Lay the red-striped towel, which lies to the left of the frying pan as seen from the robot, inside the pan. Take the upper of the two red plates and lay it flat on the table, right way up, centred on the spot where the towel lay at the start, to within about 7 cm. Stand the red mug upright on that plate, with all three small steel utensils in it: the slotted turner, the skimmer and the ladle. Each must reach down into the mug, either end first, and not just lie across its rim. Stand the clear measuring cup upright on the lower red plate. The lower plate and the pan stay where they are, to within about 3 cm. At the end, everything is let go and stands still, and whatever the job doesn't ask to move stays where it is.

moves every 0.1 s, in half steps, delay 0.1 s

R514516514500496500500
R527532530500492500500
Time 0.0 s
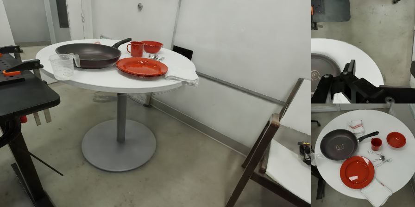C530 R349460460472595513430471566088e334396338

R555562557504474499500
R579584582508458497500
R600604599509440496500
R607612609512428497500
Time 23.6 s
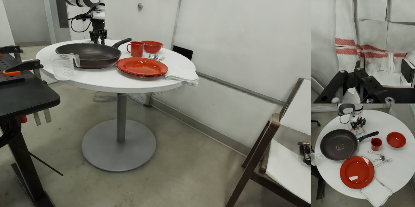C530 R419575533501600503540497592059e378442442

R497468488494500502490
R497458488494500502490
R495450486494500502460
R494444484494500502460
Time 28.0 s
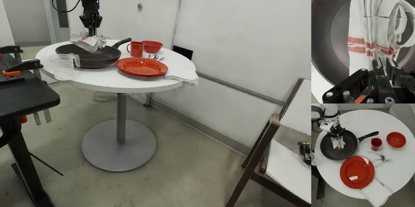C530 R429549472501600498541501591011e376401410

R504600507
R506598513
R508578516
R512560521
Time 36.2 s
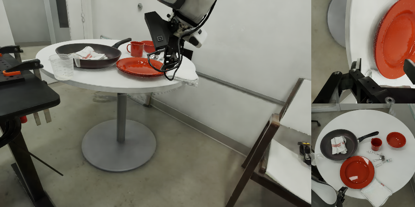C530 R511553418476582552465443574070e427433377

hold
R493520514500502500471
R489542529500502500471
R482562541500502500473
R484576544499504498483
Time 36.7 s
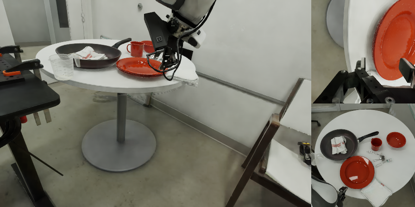C530 R510555421474581552465442573048e427435378

R490568536499504498493
R495560532
R497552528499504496500
R503538522499506496500
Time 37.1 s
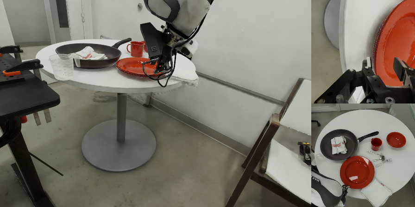C530 R507562425473581552466442574040e429438379

R505536521499506496500
R505534521499506496500
R505534521499506496500
R505532518499506496500
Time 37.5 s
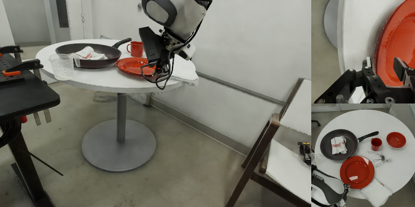C530 R506565427473581552466442574040e429439380

R505532518499506496500
R505532518499506496500
R505532518502506496500
R505530518502504496500
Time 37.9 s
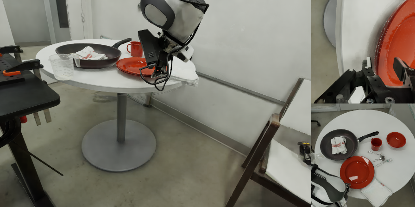C530 R505568429473582551466442574040e429440381

R507526514501504494500
R509520510501504494500
R511518509501504494500
R511516509501504494500
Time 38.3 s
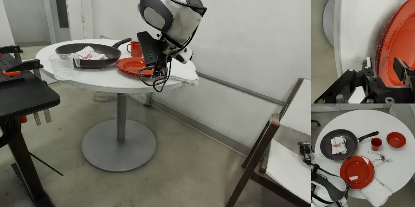C530 R505569429473581552466442574040e430441381

R511516509501504494500
R509516506
R505512504
R503506498
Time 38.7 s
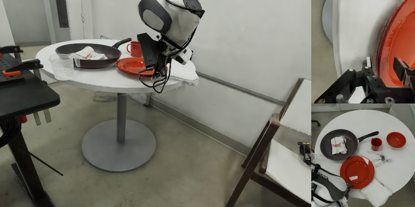C530 R506571431476581553466442574040e430442382

R502502496
R504498495
R503498498
hold
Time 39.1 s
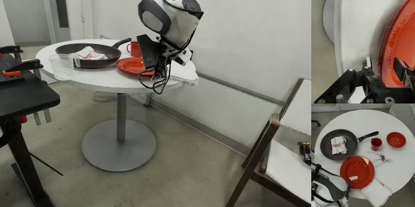C530 R506572430476582552466442574040e430442382

hold
hold
hold
R497498499499500503460
R497498499499500503460
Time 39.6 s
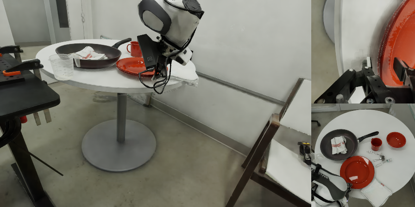C530 R506571431477582552466443574038e430442382

R497498499499500503463
R497498499499500503473
R497498499499500503483
R497500499499500503489
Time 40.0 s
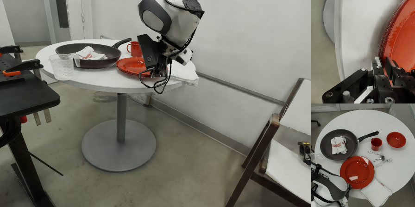C530 R507571431477582552465443574012e430442382

R497500499499500503489
R497500499498500501489
hold
hold
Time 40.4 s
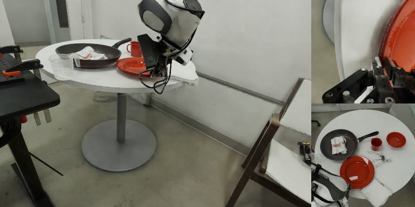C530 R506571431476582552466442574012e430442382

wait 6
R501484494
R503468493
R503454491
R502440489
R499426491
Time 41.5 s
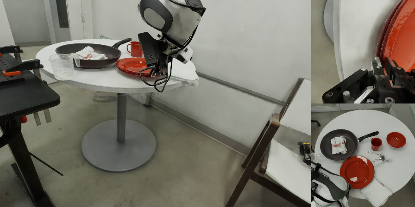C530 R507568431476582552466443575011e429441383

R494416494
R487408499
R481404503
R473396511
